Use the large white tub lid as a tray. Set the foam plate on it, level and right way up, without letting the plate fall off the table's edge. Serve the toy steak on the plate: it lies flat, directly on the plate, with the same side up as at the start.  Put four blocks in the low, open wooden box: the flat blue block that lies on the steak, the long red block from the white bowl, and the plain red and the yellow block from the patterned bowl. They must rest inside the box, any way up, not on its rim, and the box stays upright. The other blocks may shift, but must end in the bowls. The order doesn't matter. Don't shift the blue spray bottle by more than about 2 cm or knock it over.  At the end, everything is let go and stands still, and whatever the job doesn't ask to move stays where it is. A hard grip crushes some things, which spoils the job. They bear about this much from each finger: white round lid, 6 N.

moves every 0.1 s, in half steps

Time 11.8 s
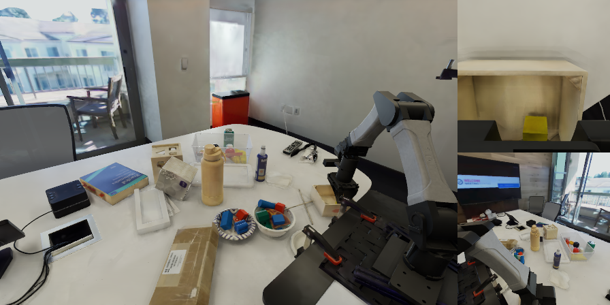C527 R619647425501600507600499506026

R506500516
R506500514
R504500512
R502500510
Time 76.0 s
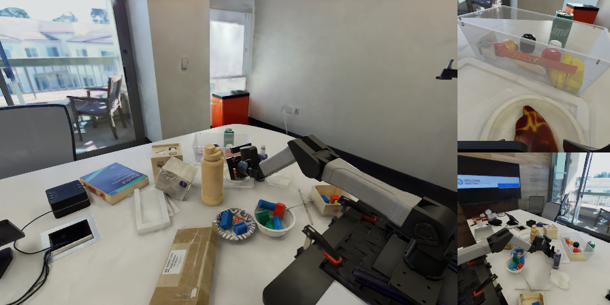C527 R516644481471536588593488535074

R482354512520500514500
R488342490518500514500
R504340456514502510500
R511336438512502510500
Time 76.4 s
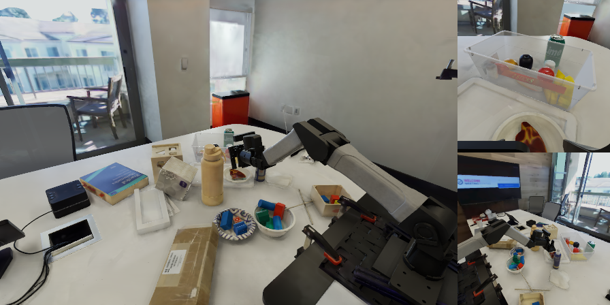C527 R518627477470533590593489535074

R519360412506504508500
R525386396502506508500
R539438378486518506495
R555484367470530504495
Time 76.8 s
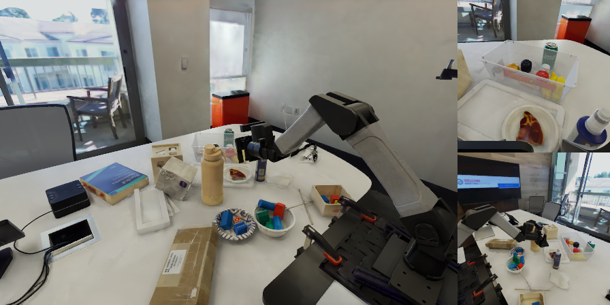C527 R524612460472535589594492533069

R565516365452550505491
R575534363438564503491
R575536363434570503495
R577536359434572503491
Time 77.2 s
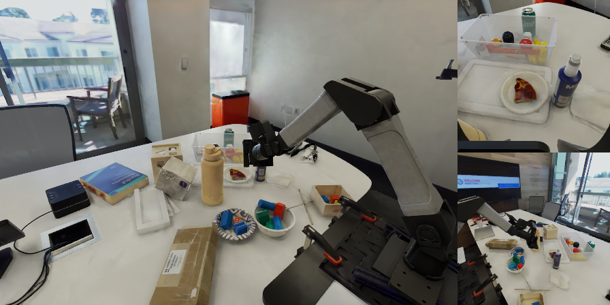C527 R530615442491557582600502509057

R576528357434572503491
R570518357436570505491
R561500365440570507500
R553484371444570509491
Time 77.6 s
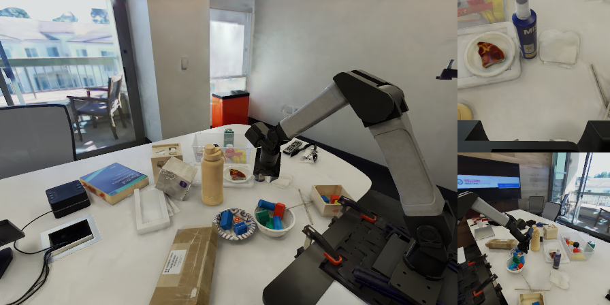C527 R539619424513579560597502476042

R543480380446566513500
R537480386446564515500
R527490418456554514500
R515498450466544516500
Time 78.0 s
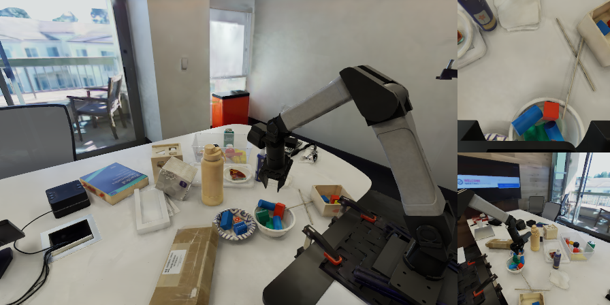C527 R544619410521591536587500450042

R518518490484526512500
R520542512496512508500
R528556508496504500500
R532568494492502494500
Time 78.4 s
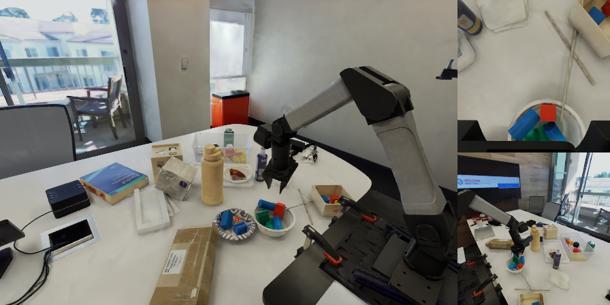C527 R547622412519593531582502442042

R526554488490500492500
R516534488492498494500
R508516490
R504510492
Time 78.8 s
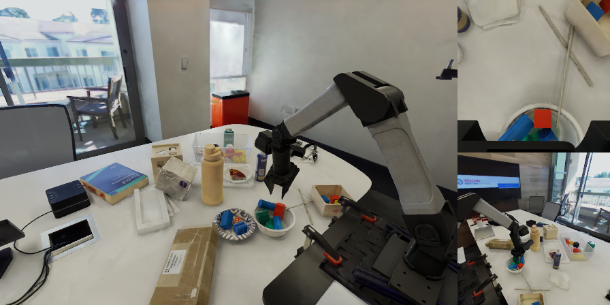C527 R549626412521593529581500442042

R506510490
R506510490
R506510490
R506510490
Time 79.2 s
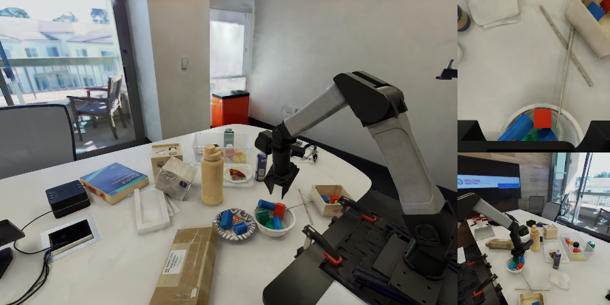C527 R549627411521593529582499442042

R506510492
R504506494
R502502496
hold
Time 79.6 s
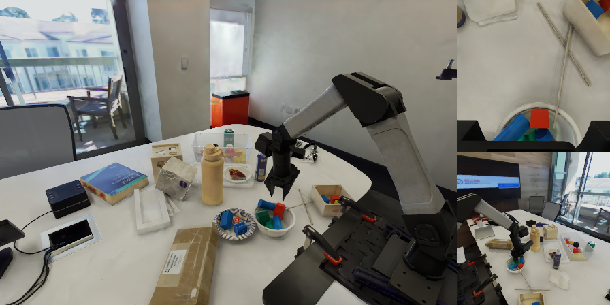C527 R549628410522594528582497443042

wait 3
R502506510502500502500
R504514518504500502500
R508522524
R512526526
R514530524
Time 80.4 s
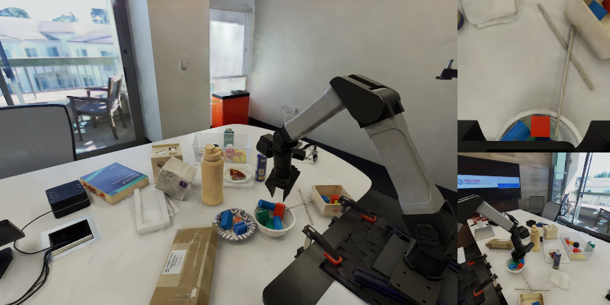C527 R551631413522593528582498443042

R514528524
R514526520502500500500
R514524516500502500500
R510516512
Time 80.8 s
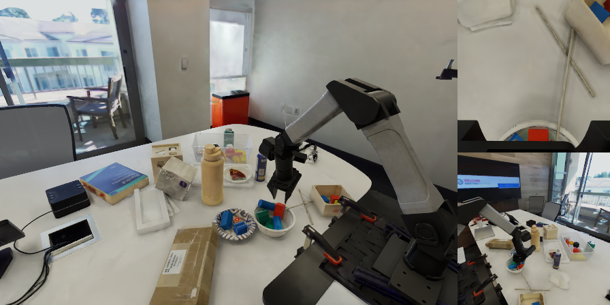C527 R554635414523593527581497442042

R504510508
R500504508
R496500508
R498500508
R498500506
R498500506
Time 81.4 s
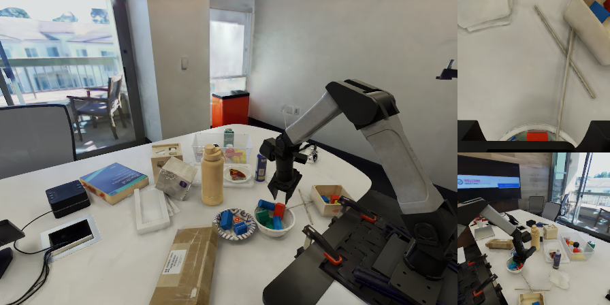C527 R554635415523593527581497442042

R498500506
R500500504
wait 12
R500504500
R502510496498500498500
R504514494
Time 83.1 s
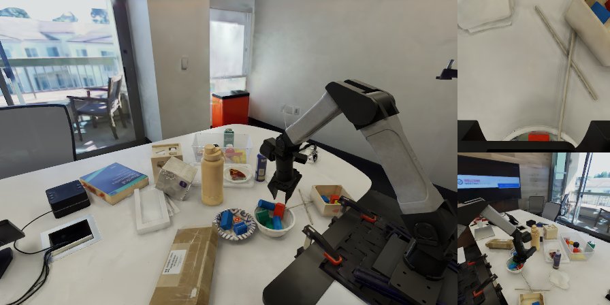C527 R554636415522593528581498442042

R506518492496500498500
R506518490496500496500
R506514490
R506516490496500496500
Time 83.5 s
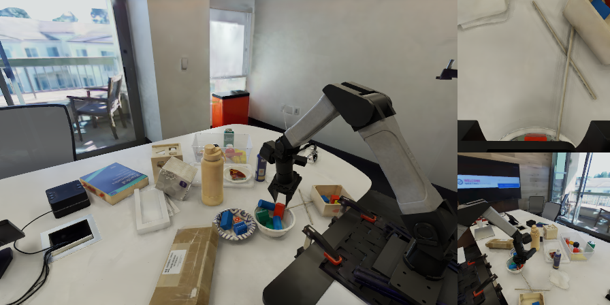C527 R555638414524594526581496442042

R506516490
R506516490496500496500
R506512492
R504506494
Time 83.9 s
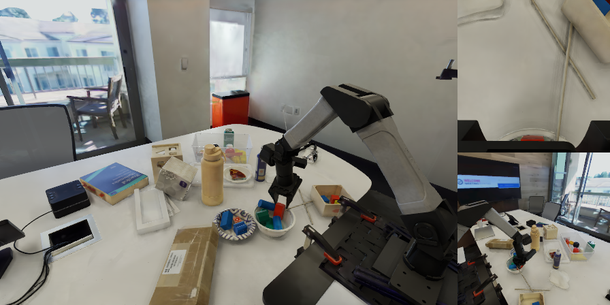C527 R555640413525594524581494442042

R502502496
hold
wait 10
R502500500500500500460
R502500500500500500460
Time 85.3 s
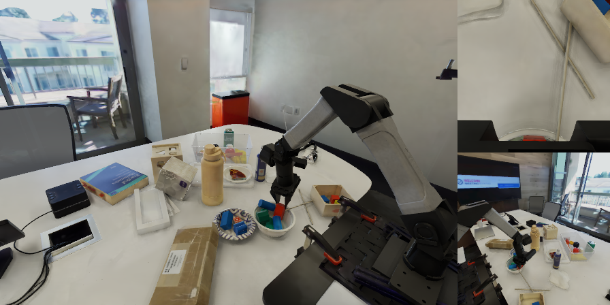C527 R556640413525594524581493442029

R502500500500500500471
R500500500500500500474
R500500500500500500474
R500500498500500500474
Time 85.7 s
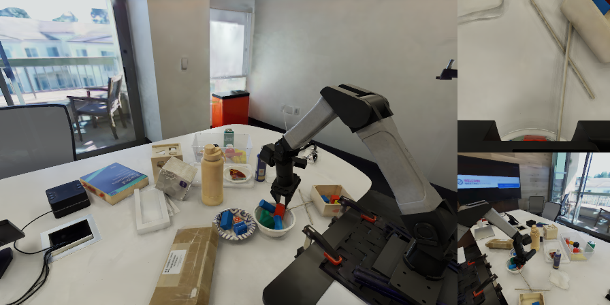C527 R556640413525594524581493442026

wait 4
R496484508504500502490
R490468516508500506490
R494448520510502508490
R498430524512504508490
R500410528514504510490
R504402532514506510490
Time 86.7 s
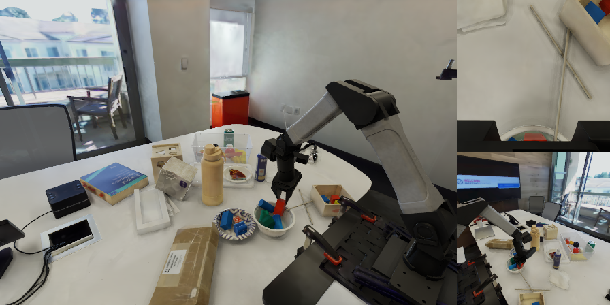C527 R556634415523594526581497441026

R506398528514506510490
R508400520510504508490
R512386510506500504490
R514372504502496500490
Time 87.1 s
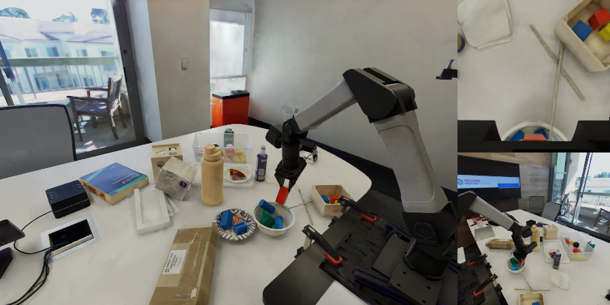C527 R557624417522593529579500439026

R536384526512474498490
R561404547522450498490
R601442563532428494490
R623474573536414490490
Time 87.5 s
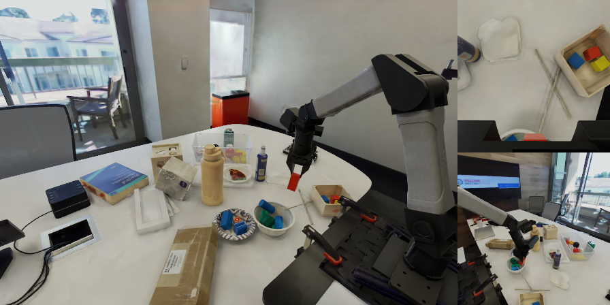C527 R566611421518591538588502452026

R631494569536410488490
R625494569536410490490
R619482569538416492490
R617474569542422494490
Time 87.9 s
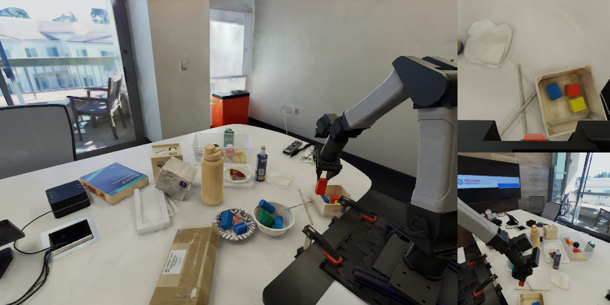C527 R595617425507587548599499487026

R601478567540440496490
R585490559536458498490
R545516550528476500490
R512546538522490502490
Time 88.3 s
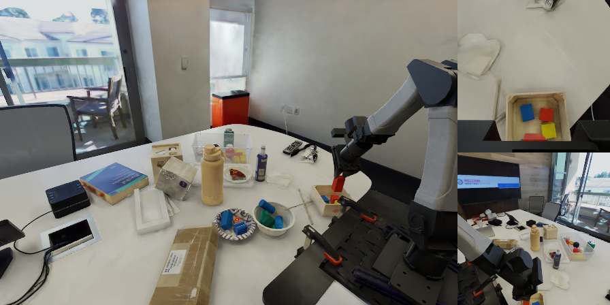C527 R611619431502581559600497500026

R484574520512492504490
R474582508506494504490
R472570510506494504490
R472556518510494504490
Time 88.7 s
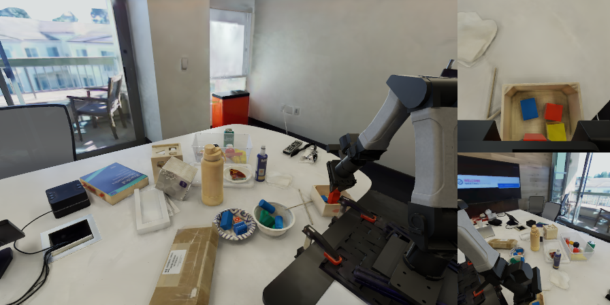C527 R609635429501583556600498502026

R480546514508496504490
R486540504504498504490
R488522504
R488506506506498504490
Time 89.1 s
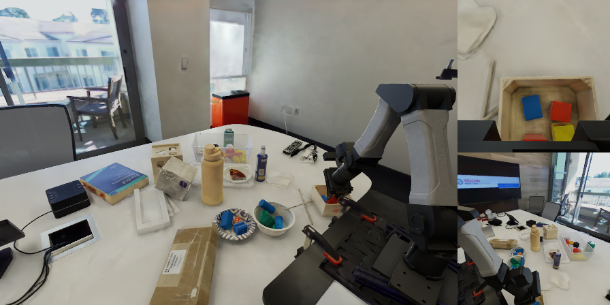C527 R609641428500583555600498503026

R488496510506498504490
R490498508504498502490
R490498506
R490498506
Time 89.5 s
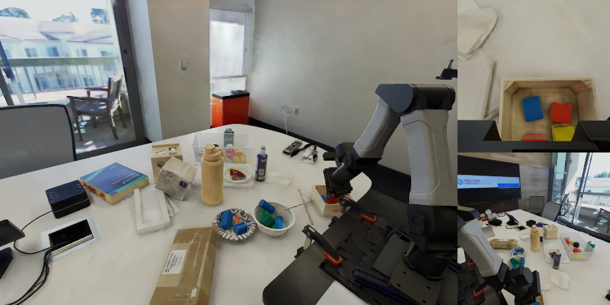C527 R608641429500583556600498503026

R492496506
R494498506
R496498502
hold
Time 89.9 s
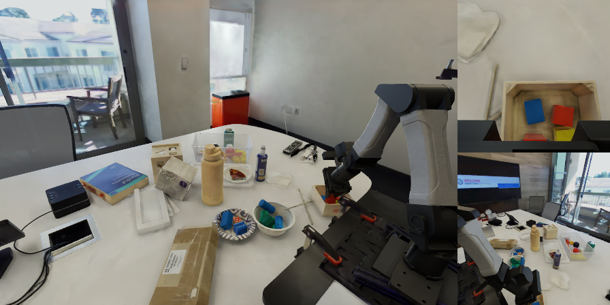C527 R608641430499582557600498504026

hold
hold
hold
hold
R500500498500500500514
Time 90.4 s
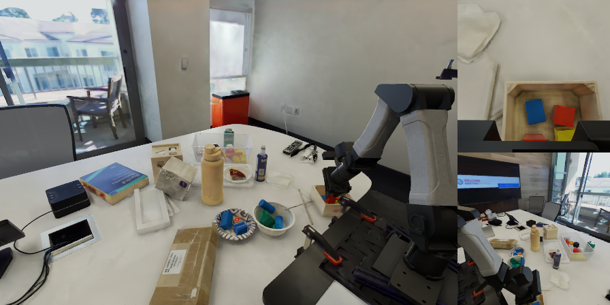C527 R607641429499582557600499504026

R500500500500500500513
R500500500500500500512
hold
hold
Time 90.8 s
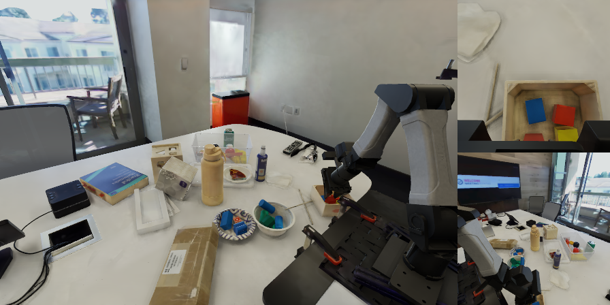C527 R607641429499582557600499504036

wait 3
R500482512506500500500
R500466522510500500500
R510442518510500500500
R520418514510502500500
R516382506508500500500
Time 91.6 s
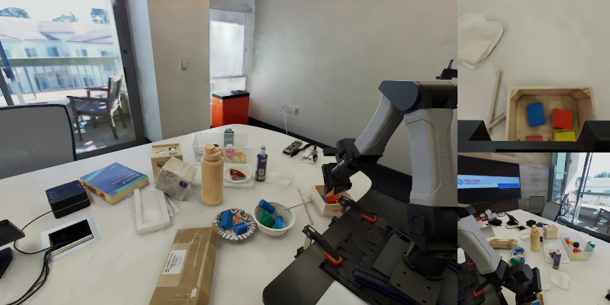C527 R607635431498580560600499504036

R510366496
R482366470502490500537
R453376448500480500537
R433394425496474500525
